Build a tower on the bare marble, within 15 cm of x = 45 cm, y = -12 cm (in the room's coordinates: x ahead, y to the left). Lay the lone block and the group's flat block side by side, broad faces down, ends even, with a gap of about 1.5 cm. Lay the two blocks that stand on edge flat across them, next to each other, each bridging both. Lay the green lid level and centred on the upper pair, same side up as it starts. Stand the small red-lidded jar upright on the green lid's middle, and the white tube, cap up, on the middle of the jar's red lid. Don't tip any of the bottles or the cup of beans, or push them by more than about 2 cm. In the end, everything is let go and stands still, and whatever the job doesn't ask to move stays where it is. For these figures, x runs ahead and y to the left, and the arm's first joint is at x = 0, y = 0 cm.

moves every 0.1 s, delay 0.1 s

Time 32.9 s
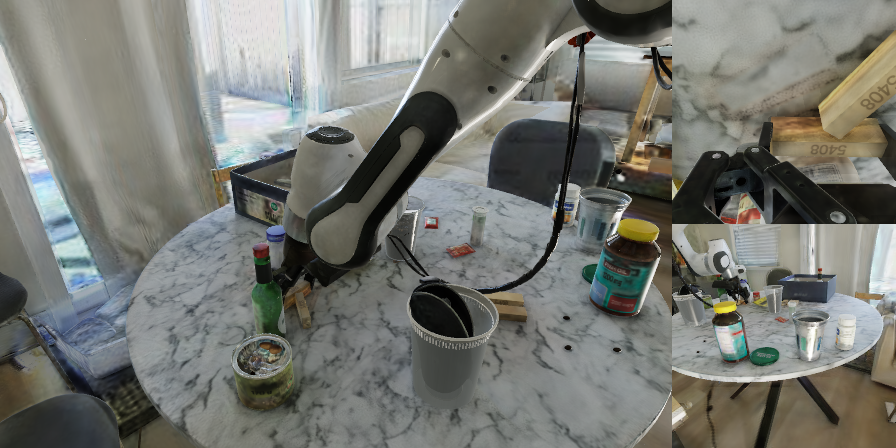C527 R481622421476595519434499425076e574493355

R526441496497499498490
R537426502492496491490
R546417506488493485490
R562423501483490479490
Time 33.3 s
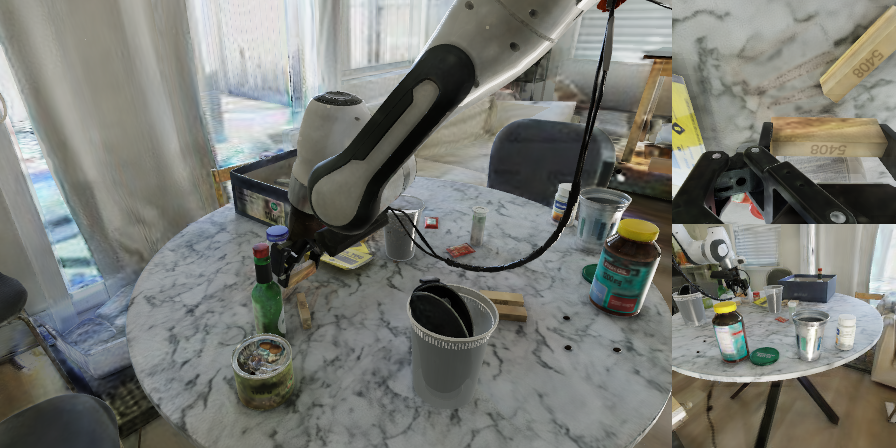C527 R487606422480597514436498423076e581485353

R573433497481488475490
R585458493480486470490
R591478493480485466490
R592495492480485462490
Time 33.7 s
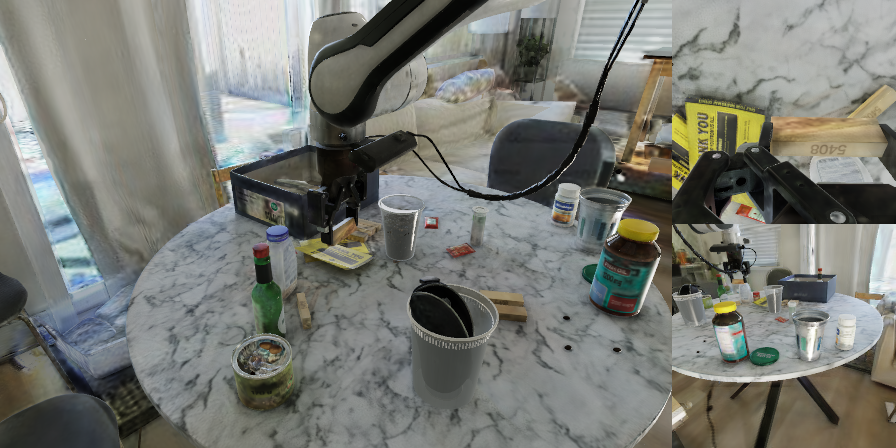C527 R511589420508599493446498416076e588478352

R592505494482484460490
R590510495483484458490
R588512495484485457490
R589513493487485458490
